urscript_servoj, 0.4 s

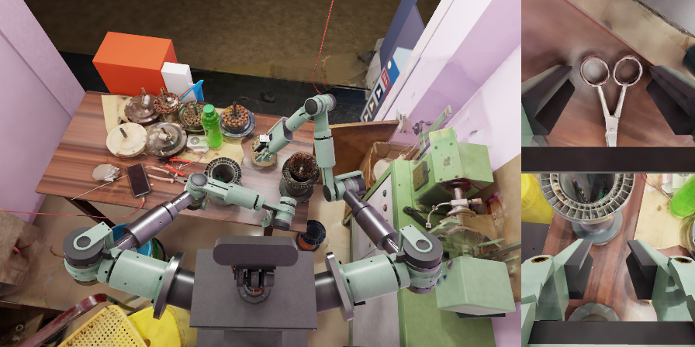R joints 158 -100 -78 -67 29 120 -59, 496 -6 257, -3 50 -86, 100 7 1, 30. L joints 15 116 3 -63 -67 83 48, 307 -83 11, 14 8 -99, -45 90 1, 61. Camera -153 3 1345, 46 -1 -89, 1 -100 2
servoj([2.7621, -1.7424, -1.3674, -1.1730, 0.5089, 2.0939, -1.0332]) # right
rq_move(153) # right
servoj([0.2609, 2.0168, 0.0487, -1.1066, -1.1728, 1.4494, 0.8411]) # left
rq_move(48) # left

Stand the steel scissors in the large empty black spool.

rq_move(151) # right
servoj([0.2485, 2.0161, 0.0706, -1.1062, -1.1956, 1.4306, 0.8388]) # left
rq_move(80) # left
